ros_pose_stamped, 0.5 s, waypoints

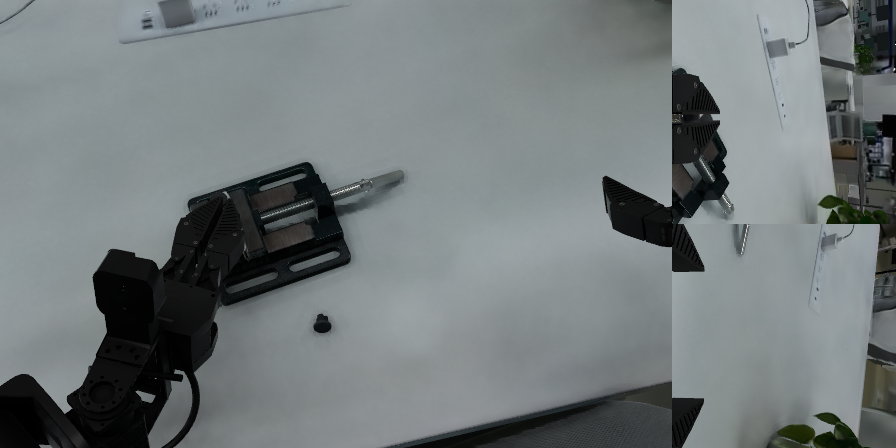R 485 -351 147, 79 21 -58, 26 -97 1, 108. L 554 54 76, 85 -41 -32, -44 -90 -2, 6. Camera 155 24 780, 46 -10 -88, -22 -98 0
right_pose: {position: {x: 0.4852, y: -0.3508, z: 0.1468}, orientation: {x: -0.881, y: -0.119, z: -0.454, w: 0.056}}
right_gripper: {position: 0.1078}
left_pose: {position: {x: 0.5536, y: 0.0539, z: 0.0765}, orientation: {x: 0.790, y: -0.191, z: 0.569, w: 0.124}}
left_gripper: {position: 0.0061}

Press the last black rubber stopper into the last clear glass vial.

left_pose: {position: {x: 0.5304, y: 0.0400, z: 0.0986}, orientation: {x: 0.828, y: -0.287, z: 0.479, w: 0.056}}
left_gripper: {position: 0.0399}
